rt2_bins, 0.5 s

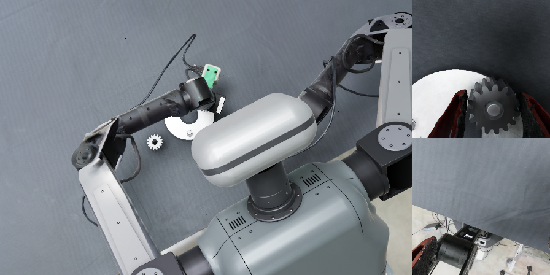R 152 -142 115, -6 27 -96, 19 -94 -28, 92. L 374 -60 31, 17 -19 -97, -75 -66 0, 42. Camera 19 142 1368, 20 -11 -97, -50 -87 0

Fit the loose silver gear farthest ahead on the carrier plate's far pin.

0 128 128 128 128 128 128 0 129 127 129 128 128 128 104
